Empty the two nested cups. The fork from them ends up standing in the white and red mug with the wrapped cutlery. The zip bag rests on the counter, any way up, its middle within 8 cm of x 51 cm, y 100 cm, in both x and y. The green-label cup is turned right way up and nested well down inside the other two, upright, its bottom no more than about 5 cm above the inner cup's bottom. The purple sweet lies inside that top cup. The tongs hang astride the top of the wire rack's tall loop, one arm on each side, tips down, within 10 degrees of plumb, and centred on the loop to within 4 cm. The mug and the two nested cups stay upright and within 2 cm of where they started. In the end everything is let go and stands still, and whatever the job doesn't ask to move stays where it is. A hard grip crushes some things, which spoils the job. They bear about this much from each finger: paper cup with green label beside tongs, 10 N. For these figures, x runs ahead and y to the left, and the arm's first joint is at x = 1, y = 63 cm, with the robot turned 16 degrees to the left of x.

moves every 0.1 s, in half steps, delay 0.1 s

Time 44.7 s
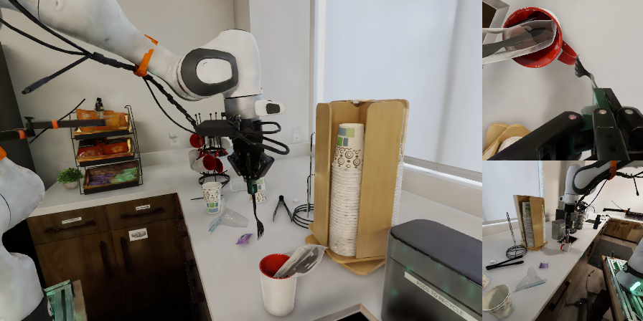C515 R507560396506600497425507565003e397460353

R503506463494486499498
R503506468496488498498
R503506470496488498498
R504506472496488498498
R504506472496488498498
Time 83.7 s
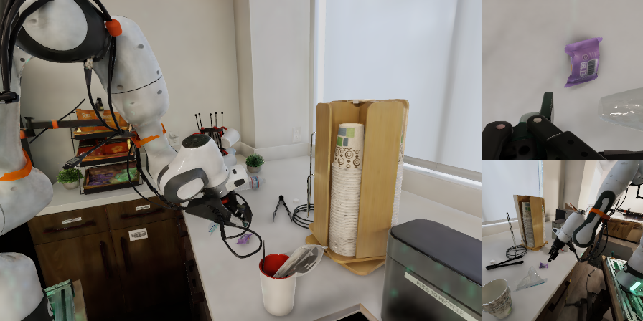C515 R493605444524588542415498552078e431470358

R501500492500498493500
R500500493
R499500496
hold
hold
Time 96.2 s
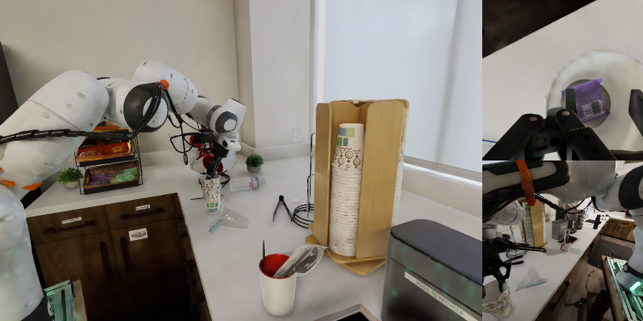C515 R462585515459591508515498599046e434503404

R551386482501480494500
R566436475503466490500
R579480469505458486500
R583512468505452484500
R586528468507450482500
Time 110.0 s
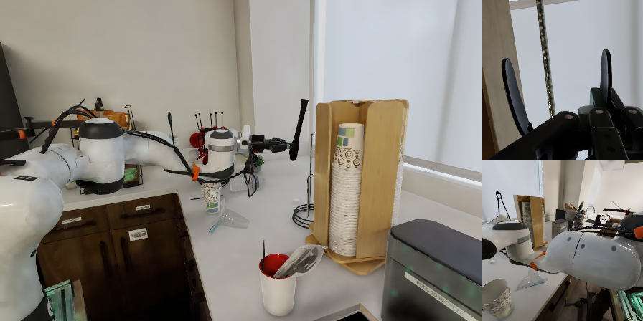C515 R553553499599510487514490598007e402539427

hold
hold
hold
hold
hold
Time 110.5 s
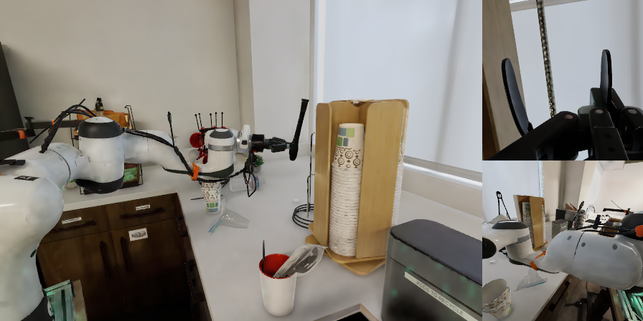C515 R553553498599511487515489598007e402538427

hold
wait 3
R520500497
R540502490
R562504483502500499494
R578506484
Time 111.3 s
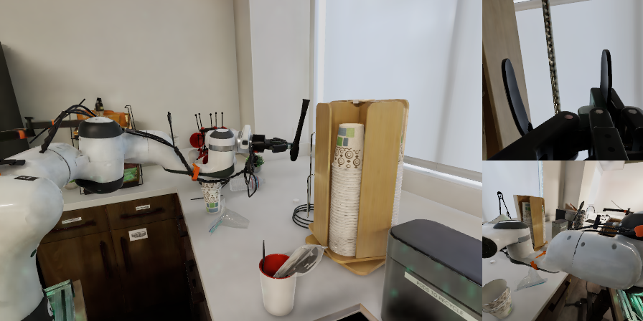C515 R555554495598511485516490598007e404538427

R580520493
R574534502503494498494e581512482
R548552514503494498494e562518486
R526564521503492498494
R511548524503492498494
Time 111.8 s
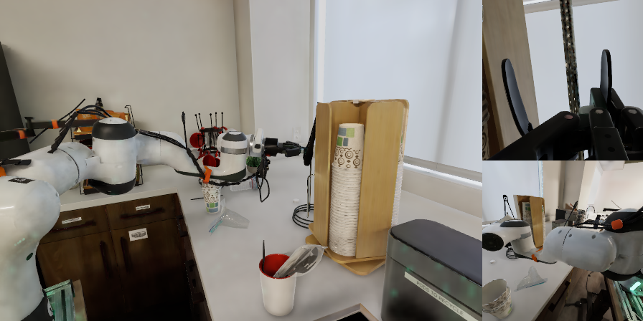C515 R566559491598512483518490598007e412539425

R501544524504494495494
R500542520504494495494
R502544516502496493494e512520496
R502538513502496493494e515514496
R504534512502496493494
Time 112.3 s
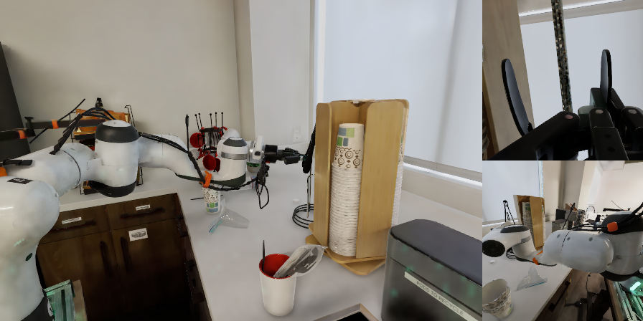C515 R564566493598512485516490598007e413541425

R506526511504496495494
R506524508
R506524508
R506526508
R506526508e516506495
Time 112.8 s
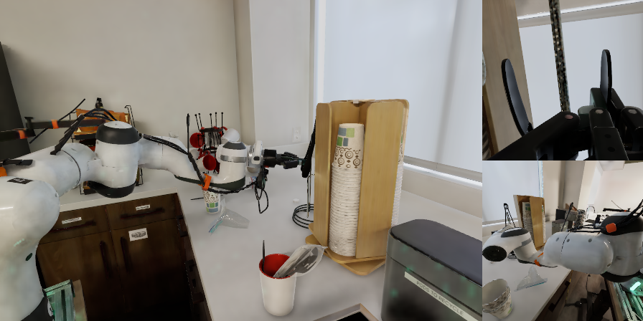C515 R563570493598513485516489598007e412541425

R506522508501498494494e516506495
R508518507
R511508504
R512502503
R514502502
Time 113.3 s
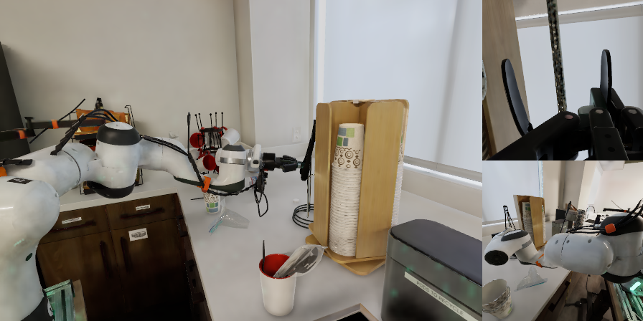C515 R563572494598511486515490598007e413542425

R511502502
R508504501
R504504502
hold
hold
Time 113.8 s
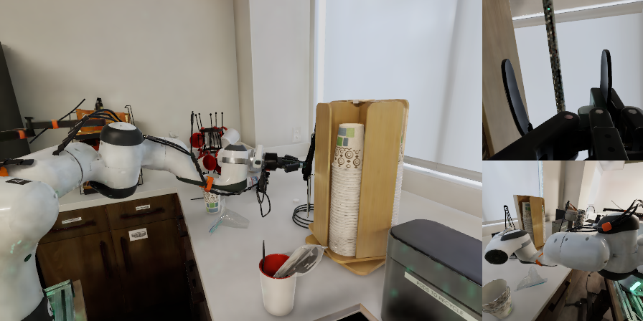C515 R565572494598511486515488598007e415542424

hold
hold
hold
hold
R499500498500500500514
R499500498500500500512
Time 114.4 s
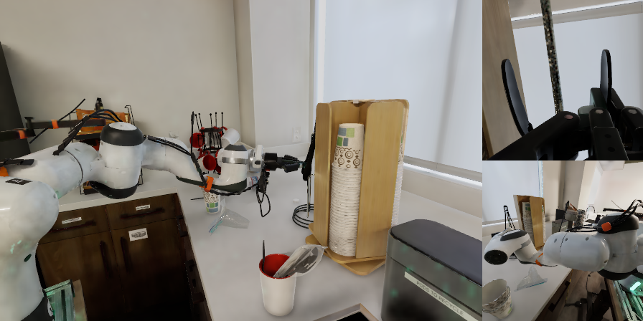C515 R564572494598511486515488598007e415542424

R499500498500500500511
hold
hold
hold
hold
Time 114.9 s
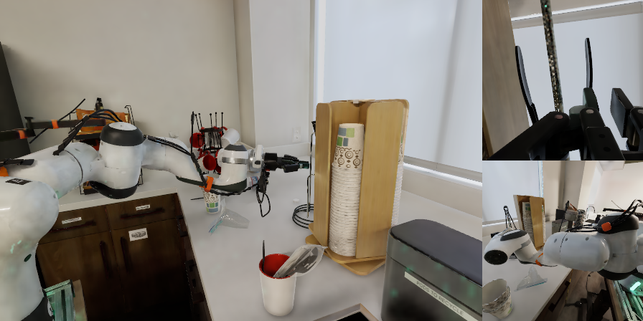C515 R564572494598511486515488598018e415542424

hold
hold
hold
hold
hold
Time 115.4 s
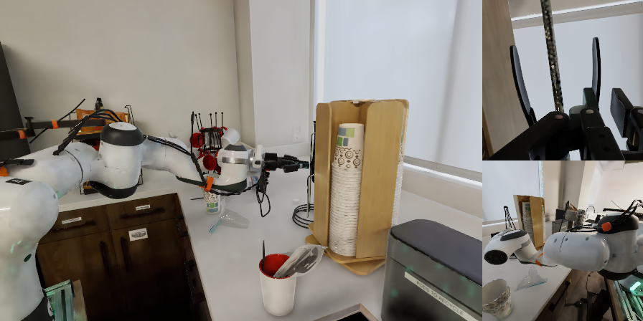C515 R564572494598511486515488598018e414542425

R483494500
R468488504
R452480506
R443474507
R441460501503492508500
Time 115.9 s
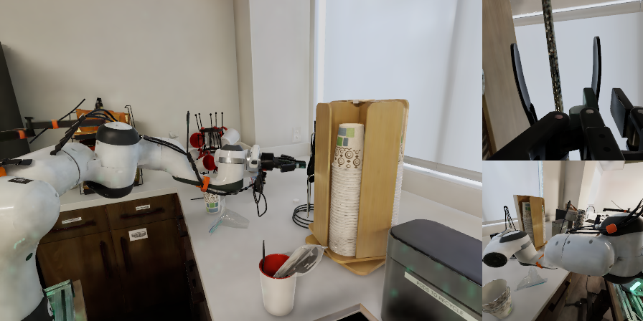C515 R559571496599510486515489598018e409540426

R442450493504488515500
R440436487502480523500
R438428481501474532500
R442436479498474531540e440354477
R446448478498478531540
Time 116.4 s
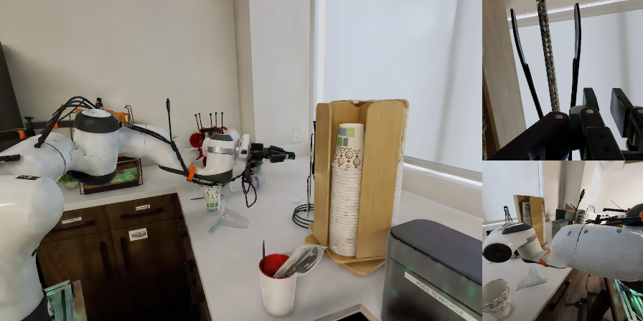C515 R549560496598517497505488599021e397529426

R460476483499484526540
R471500492498488521540
R482512499498492514540
R488512504498494511540
R492508506499494508534
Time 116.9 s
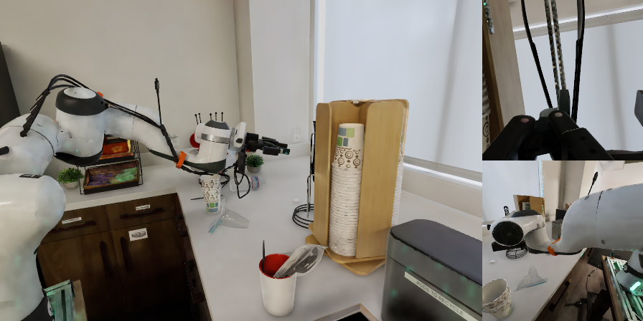C515 R545556493597524501502488599064e393517424

R495504506498494507525
R498498504498494507517
R500496503499496506508
hold
hold
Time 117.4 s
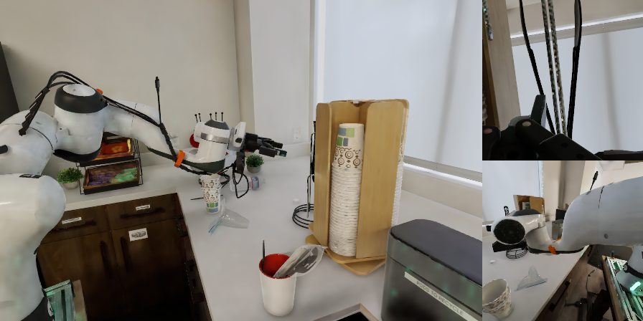C515 R543556494596528504500488599089e393515423

R504502499
R504504499
R503504500
hold
hold
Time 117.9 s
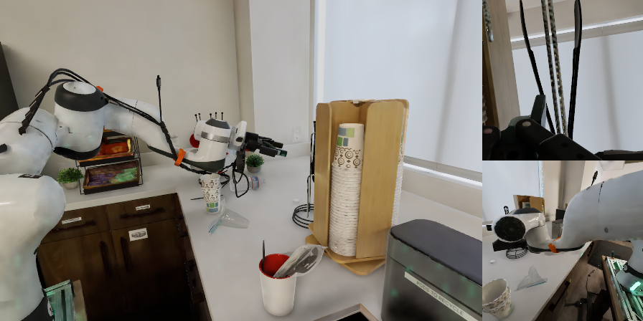C515 R544557494596529504500488599089e393514423

hold
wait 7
R501496502
R501496502
R501494502
R501494502
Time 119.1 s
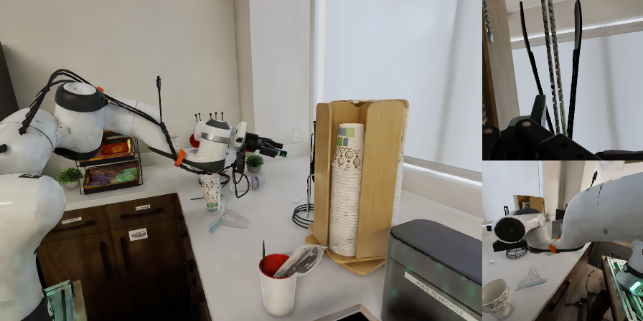C515 R544557494596529504499489599089e393514423

done
